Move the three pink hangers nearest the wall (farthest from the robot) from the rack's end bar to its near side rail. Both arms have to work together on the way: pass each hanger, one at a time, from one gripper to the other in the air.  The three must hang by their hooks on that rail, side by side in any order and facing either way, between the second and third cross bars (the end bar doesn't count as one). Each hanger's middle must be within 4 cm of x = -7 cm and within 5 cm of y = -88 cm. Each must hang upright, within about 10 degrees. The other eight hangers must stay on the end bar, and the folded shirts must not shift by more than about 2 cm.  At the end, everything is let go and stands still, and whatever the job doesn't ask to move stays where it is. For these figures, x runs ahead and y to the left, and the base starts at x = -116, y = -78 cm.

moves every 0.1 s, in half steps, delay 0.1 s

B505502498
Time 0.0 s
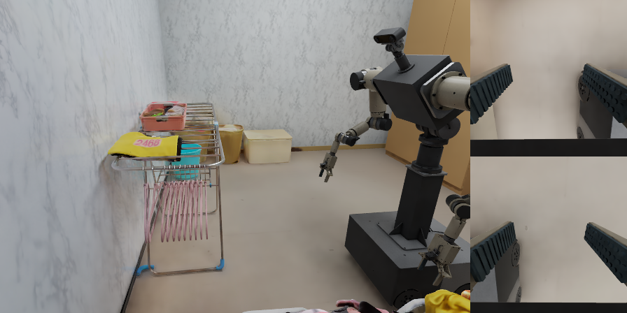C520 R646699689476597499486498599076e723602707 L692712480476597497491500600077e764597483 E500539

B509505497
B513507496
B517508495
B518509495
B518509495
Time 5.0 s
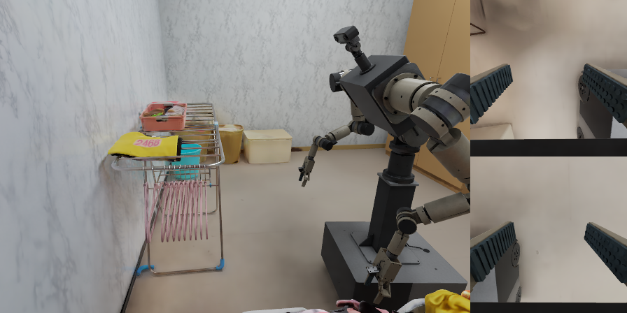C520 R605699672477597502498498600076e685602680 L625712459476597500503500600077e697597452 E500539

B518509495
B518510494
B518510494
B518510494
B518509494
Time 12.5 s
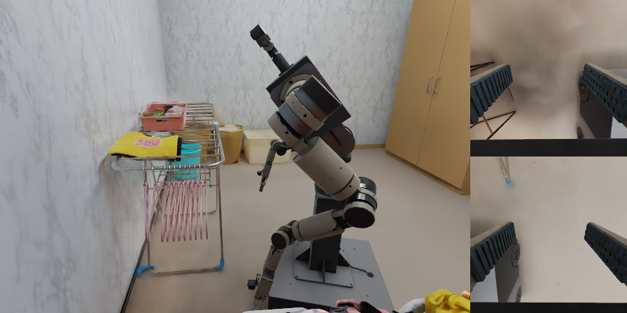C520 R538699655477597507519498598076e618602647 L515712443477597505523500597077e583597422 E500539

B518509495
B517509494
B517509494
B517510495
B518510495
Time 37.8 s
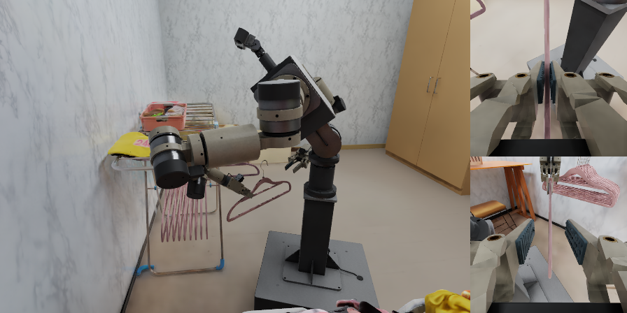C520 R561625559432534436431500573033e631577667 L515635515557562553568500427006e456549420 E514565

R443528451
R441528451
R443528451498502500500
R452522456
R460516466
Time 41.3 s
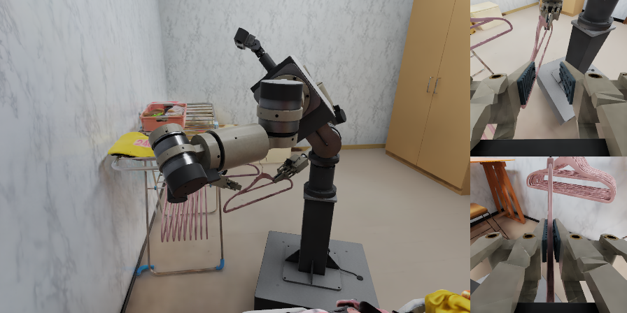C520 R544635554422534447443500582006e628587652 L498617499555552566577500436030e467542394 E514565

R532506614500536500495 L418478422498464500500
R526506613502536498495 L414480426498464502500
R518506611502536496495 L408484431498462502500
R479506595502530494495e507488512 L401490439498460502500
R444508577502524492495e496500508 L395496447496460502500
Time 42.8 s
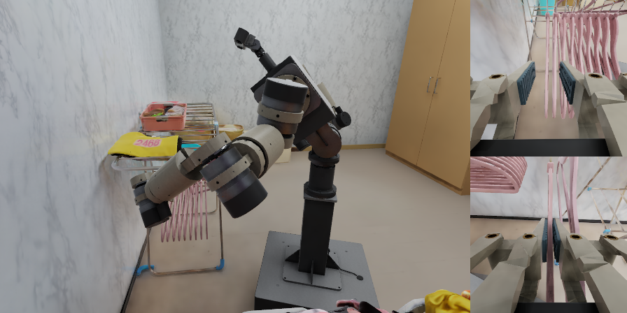C520 R502634593418556490487499599006e627588628 L435616469489560579599501513030e490540371 E514565

R450468492498500508495
R460458494500500508495
R476456497498500510495
R490456498499500512495
R498472500500500506495
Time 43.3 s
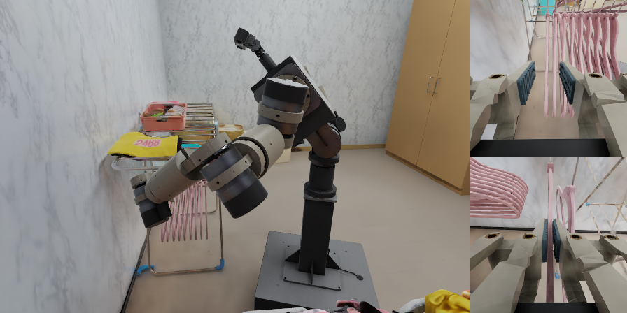C520 R491624591414549489487499599006e619593624 L435616469489560579599501513030e491540371 E514565

R502482500498500504495
R502492500
hold
hold
hold
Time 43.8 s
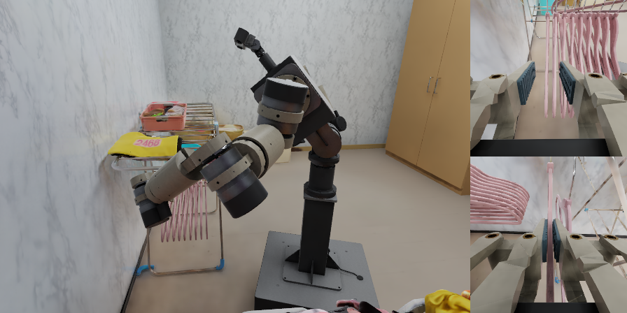C520 R491620591412547489487500599006e620592625 L435616469489560579599501513030e490540371 E514565

R504500500 L498508510500500498486
R508500500500500502495 L497514518498500498486
R520504501500502506495 L492528536496504500491
R528508505498502508495 L488540553
R524520505498500508495 L492540552498504498500
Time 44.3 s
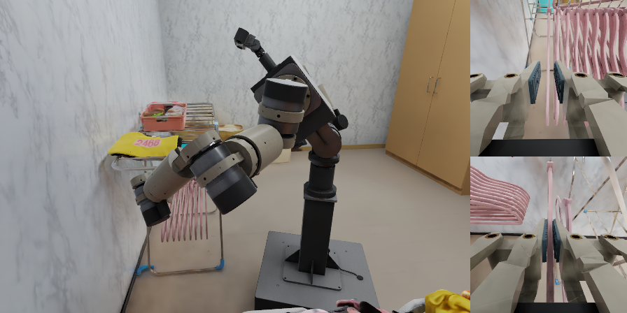C520 R494620591411543489488500599006e623590627 L433620475490561578599501513016e485540375 E514565

R518528503500500506495 L494538548496504498500
R512530501500500506495 L496536538
R508530502500500506495 L499532532
R508528502500498506495 L499528528
R506524500500498506495 L501528526
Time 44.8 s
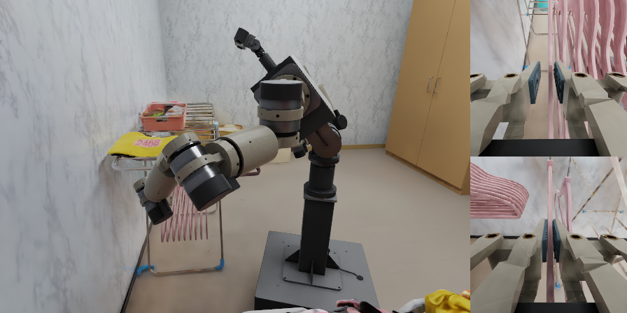C520 R498628592408537489489500599006e624591636 L431630487491563577599500511016e474544384 E514565

R502520500 L501520518
R498516500500500504495 L501512512
R498510500 L502506506500502500484
R498506498 L504502502500502500484
R500504500500500500514 L500500500500500500494
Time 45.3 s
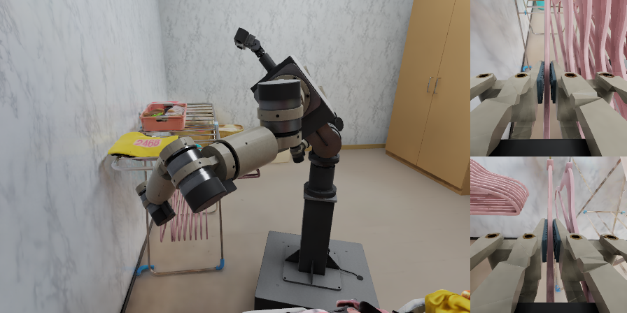C520 R499632592407534489488500599006e621594642 L431634490492563577599500510006e472547388 E514565

R500500500500500500511 L500500500500500500495
R500500500500500500508 L500500500500500500495
L500500500500500500495
hold
hold
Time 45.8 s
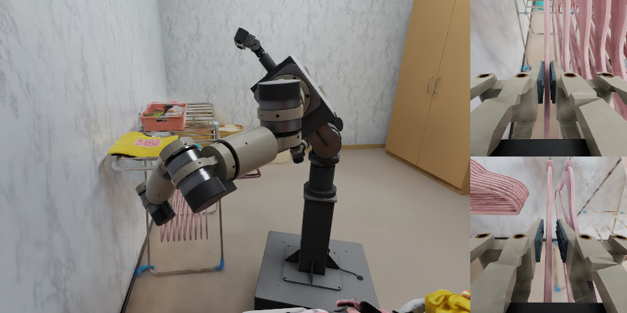C520 R499632592407534489488500599015e621594642 L431634490492563577599500510006e472547388 E514565

hold
hold
hold
hold
hold
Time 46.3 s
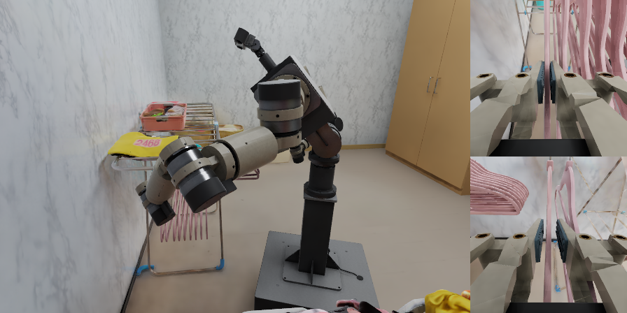C520 R499632592407534489488500599015e621594642 L431634490492563577599500510006e472547388 E514565

hold
hold
hold
R506492500 L500494500
R512486501 L500490500
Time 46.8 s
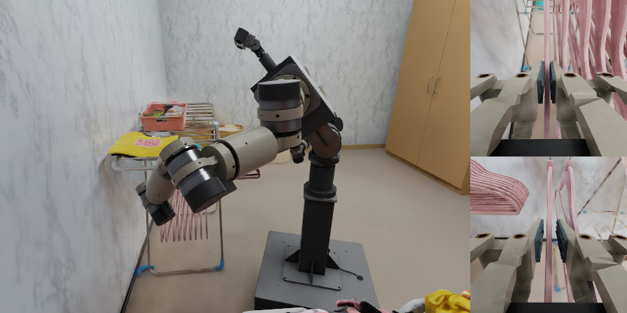C520 R499632592407534489488500599015e622593642 L431633490492563577600500510006e472546388 E514565

R526472503 L500480496
R538458504 L500472492
R552456502 L499468484
R560456499500496500500 L499468478
R574472490500492500500 L494466460
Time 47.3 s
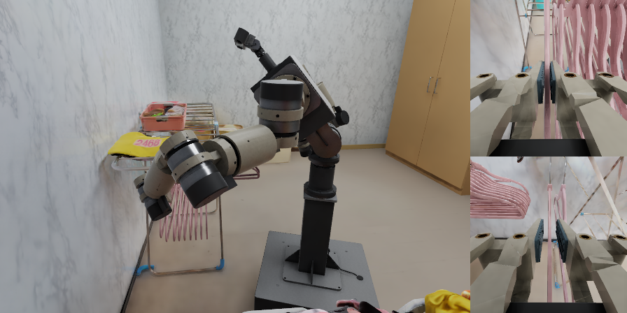C520 R509622593407534489488500599015e630586645 L432627488492563577600500510006e474542384 E514565

R585486484500490502500 L493466444
R589490480500486502500 L490464426
R589492478500486502500 L487462409
R586498468500482500500 L491460396
R584504458500478500500 L496456392
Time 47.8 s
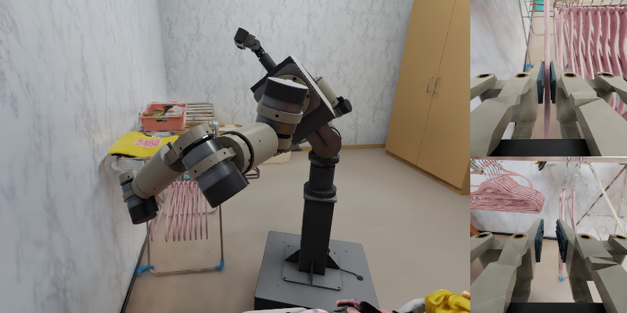C520 R532617588408532478477500597015e636576659 L430617468493563577600500509006e484537375 E514565

R578508450500474500500e488494543 L500454390
R571512444500468498500e484500539 L502458390
R565516439502466498528 L508460389
R561520433502466498528 L516462389
R555518435502466498518 L539468402500506502495
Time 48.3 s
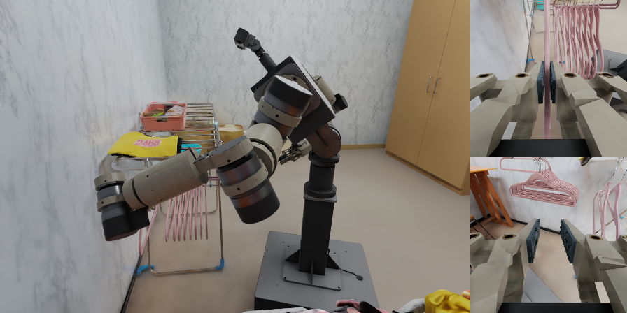C520 R553621572418533453450500586033e634574668 L433605437493563577600499509006e500540367 E514565

R549518441502468498500 L562472415500516502495
R532512460500478500500 L583484470502532502495
R519508477500488500500 L595498523500544502495
R509504488 L597512555500542500495
L594520578500540500495
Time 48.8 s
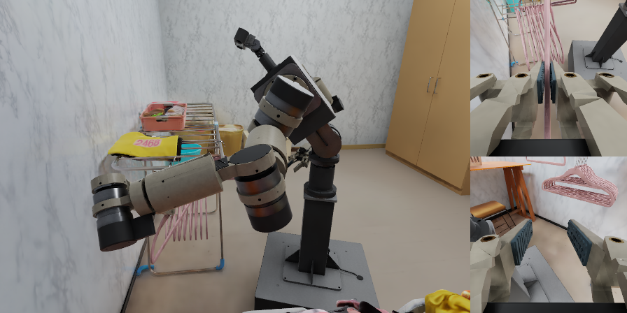C520 R562624560431534436432500573043e630577670 L455601428514563577598501482006e507542364 E514565

L586530588500536498495
L578536595500530498495
L574540597500524500495
L570542599500520500495
L568542599500520498495
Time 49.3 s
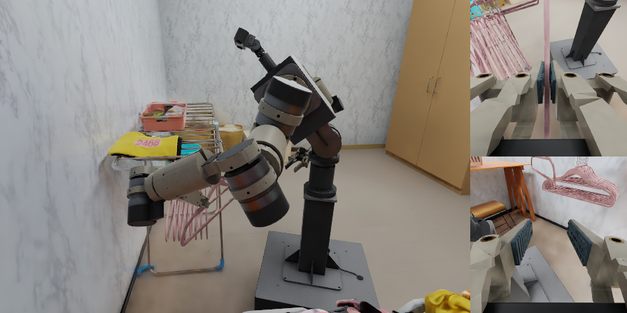C520 R563624560431534436432500573043e630577670 L477611454535563569589501454006e500540367 E514565

L568542599500520498495
L568544599500520498495
L568544599500522498495e385482581
L568542597500520498495e390494597
L564540595500518500495
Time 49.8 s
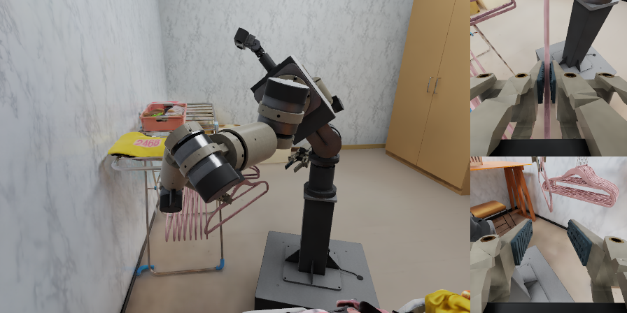C520 R563624560431534436432500573043e630577670 L495623483547563562579501439006e476538383 E514565

L564538591500516500495
L562536589500514498495
L556532584500512498495
L552528580500510500495
L537518556500506500495
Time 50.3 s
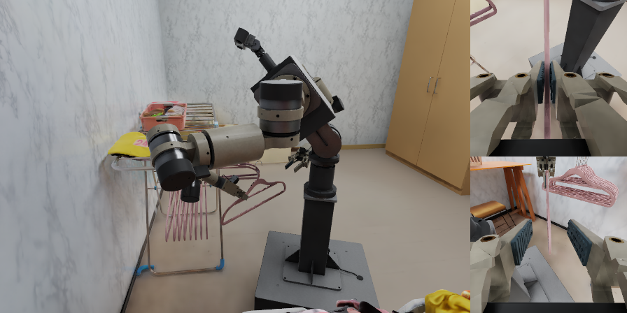C520 R563624560431534436432500573043e630577670 L510633508555563555570501429006e458546410 E514565

L523510531500504498495
L511506515
L502502504
L500500500
hold
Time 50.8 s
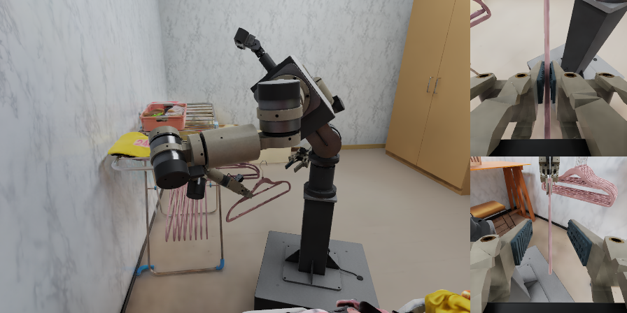C520 R563624560431534436432500574043e631577670 L514635515557562554568501427006e456549420 E514565

hold
R494504494500500500483
R485508489500500500483
R469514476500500502489
R456520462
R450524456
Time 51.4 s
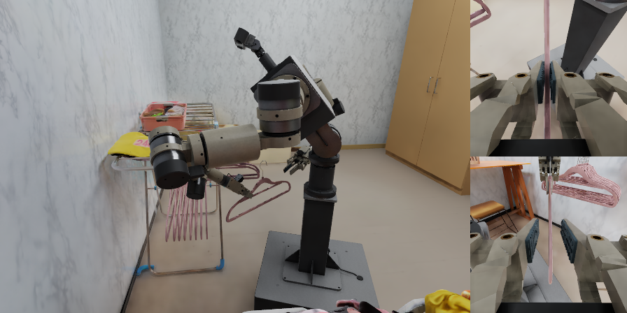C520 R558627555431534436432500573027e629581665 L514635515557562554568501427006e456549420 E514565

R446526455500498500500
R450522458
R456518464
R464514470
R471512475
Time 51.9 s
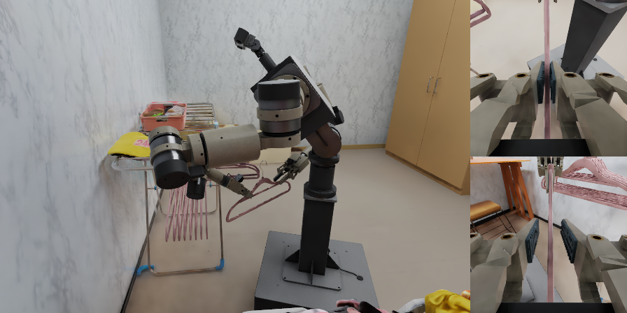C520 R545633544432534436431500573027e625589653 L514635515557562554568501427006e456549420 E514565

R481508483
R487504489
R494504494500500500473
R498502500500500500473
R500500500500500500486
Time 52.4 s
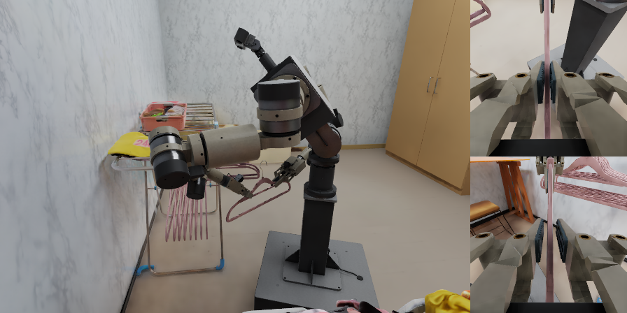C520 R541635541431534436431500573010e623592648 L514635515557562554568500427006e456549420 E514565

R500500500500500500495
R500500500500500500495
R500500500500500500495
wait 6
L500500500500500500525
L500500500500500500525
L500500500500500500519
hold
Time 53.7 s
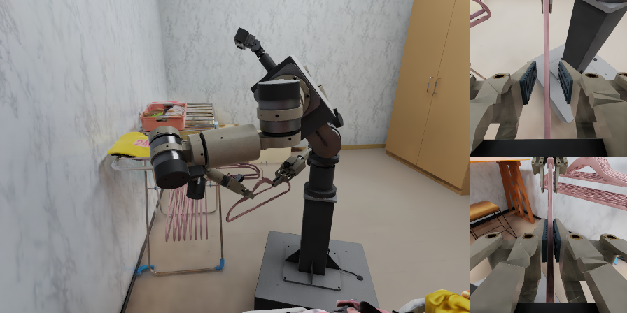C520 R541635541431534436431500573006e623592648 L514635515557562554568501427028e456549420 E514565

hold
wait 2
L496492494
L492484490502500496500
L481466483506500494500
L473450475510500492500
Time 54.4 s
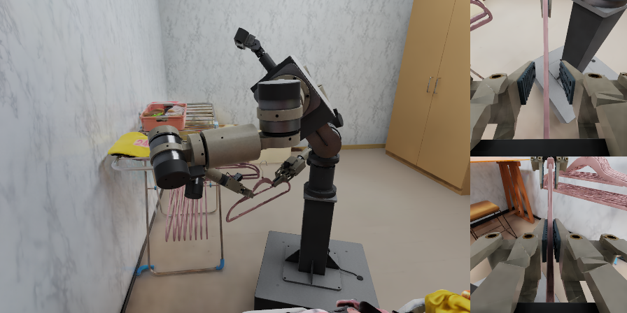C520 R541635541431534436432500573006e623592649 L513632513559560554568500426029e456548417 E514565

R505500516500506500495 L468446470510498492500
R510500534500512500495 L468444462508498492500
R523502565500524500495 L471450451506500494500
R531504593500536500495 L473458443504500498500
R537506600500538498495 L479464441e537484436
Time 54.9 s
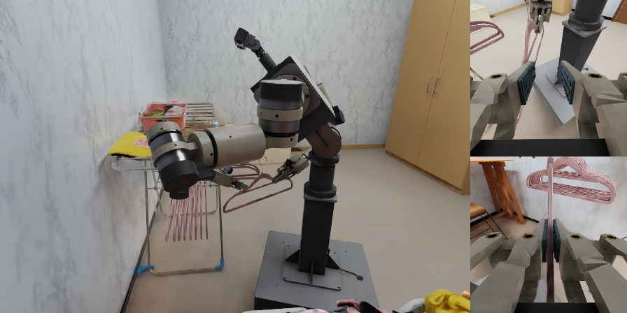C520 R544635553422533448444499583006e626588652 L506617502563552558568500426029e461542401 E514565

R539504606500540498495 L483472443e539490440
R523506607500540496495 L488482461
R507508606500538496495e516480505 L493488478
R466506582502528492495e504494502 L498494490
R429506554503520488495
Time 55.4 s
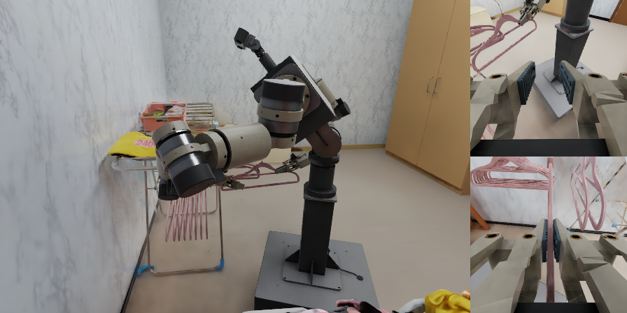C520 R548636582409536480479500598006e633581653 L503611491563551559568500427029e468539390 E514565

R414500534502514490495
R409496517501508488495
R408492507501504486495
R410488498501502486495 Le508512494
R410488494501504488495 Le508514494
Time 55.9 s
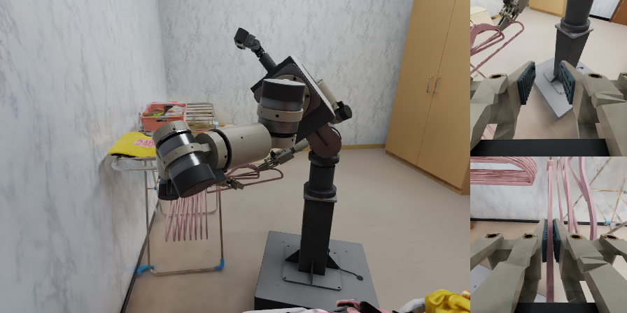C520 R524636588413549489487500599006e633583645 L502611491563551558568500427029e469539390 E514565

R412488492499504488495e473520407
R420486492500502492495
R427486492500500496495
R438484493
R444478493498502504495
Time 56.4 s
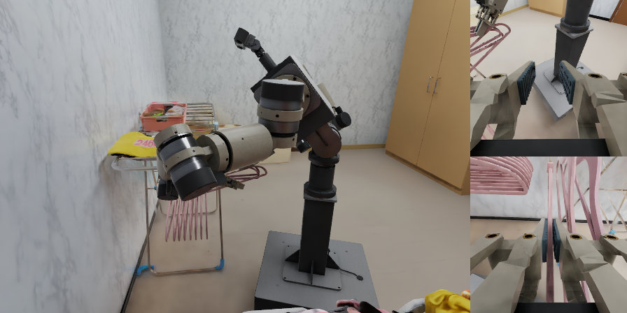C520 R502633586418556490488499599006e625588624 L503611491563551559568501427029e469540389 E514565

R452468494498500508495
R462460496498500508495
R478458497498500510495 Le508512496
R492458498498500510495 Le508514494
R500472500498500506495
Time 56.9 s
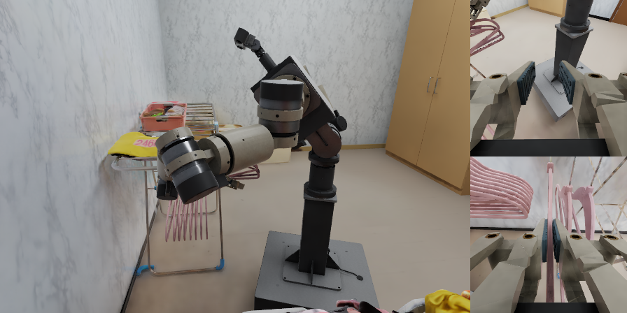C520 R492623585414549490488500599006e619592620 L503611491563551558568500427029e470542389 E514565

R502484500500500504495
R500494500
Re496506508
Re496504508
hold
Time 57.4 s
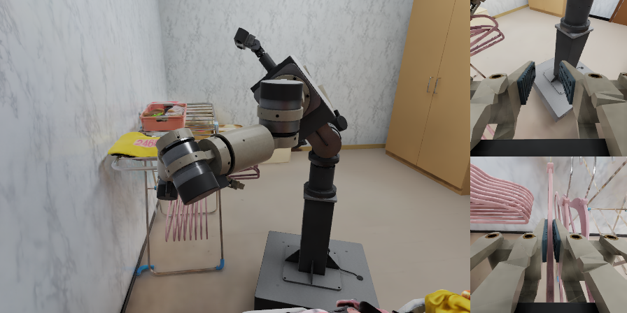C520 R492620585412547490488499599006e620592621 L503611491563551559568501427029e470542389 E514565

hold
hold
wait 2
R506500500498500502495
R510500500
R520504501500500506495
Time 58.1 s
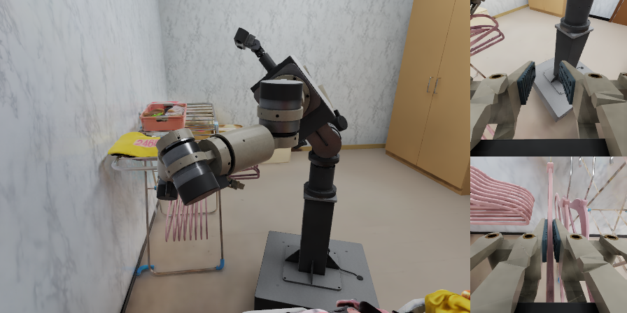C520 R493620585412546489488500599006e620591623 L503611491563551559568500427029e470542388 E514565

R528506501498498510495
R524520503500498506495
R516528503500500506495
R512528501498500506495
R510530502500500506495
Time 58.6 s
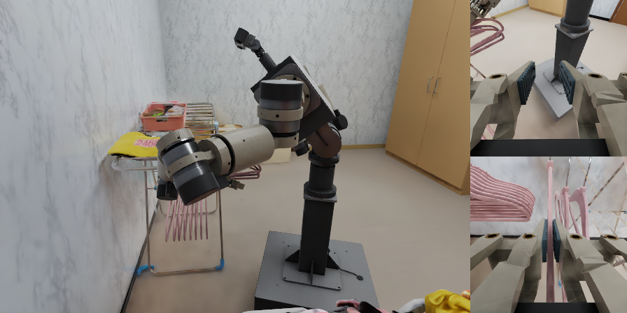C520 R498624585409539489488501599006e623592632 L503611491563551559568500427030e471542388 E514565

R508528500500500506495
R506526500500498506495
R502520500
R498516500500500504495
R498510500
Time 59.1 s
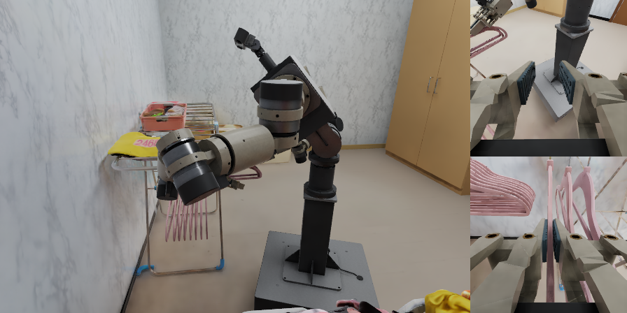C520 R500631586407535488488501599006e620594639 L503611491563551559568500427030e471542388 E514565

R498506500
R500504500500500500514
R500502500500500500511
R500500498500500500508
hold
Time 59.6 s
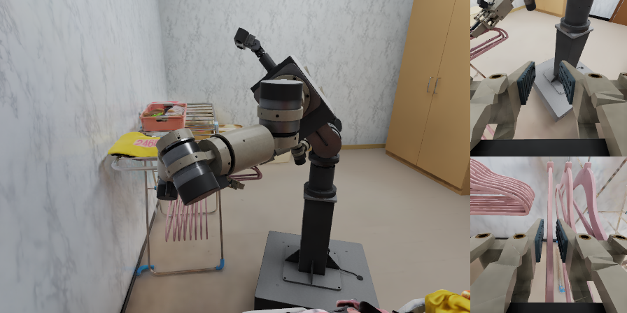C520 R500632586407534489488500599015e618595640 L503611491563551559568500427030e471542388 E514565

hold
hold
hold
hold
hold
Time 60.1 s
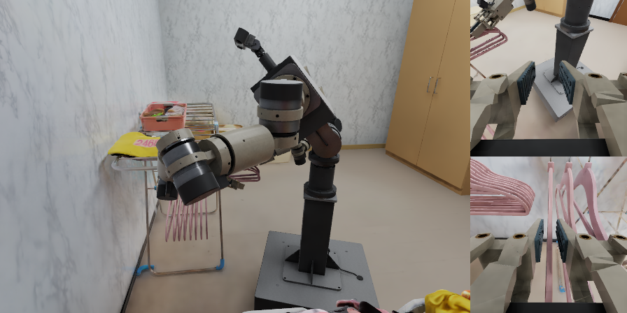C520 R500632585407534488488500599015e619595640 L503611491563551559568500427030e471542388 E514565

hold
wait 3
R506494502
R514486503
R528470503
R538458504
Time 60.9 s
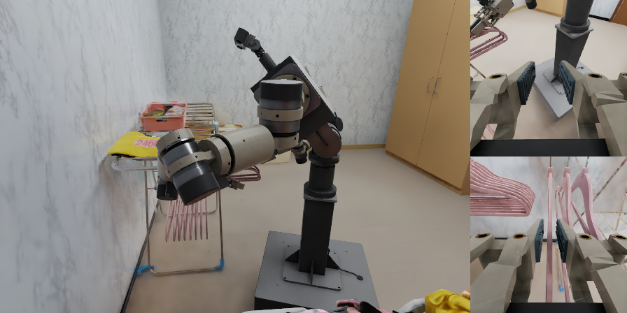C520 R502629586407534489488500599015e621593641 L503611491563551559568500427030e471542388 E514565

R550456506
R560454507500500502500
R574464508500498504500
R585474510498498504500
R585478510498500506500
